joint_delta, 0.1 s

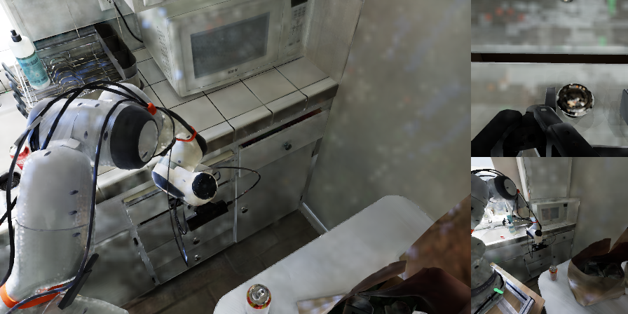R joints 13 40 -6 -124 106 153 -148, 532 93 -182, 30 44 -85, -81 59 2, 56. Camera -29 -332 880, 58 24 -78, 39 -92 0

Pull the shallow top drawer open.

R510521489523504502496499
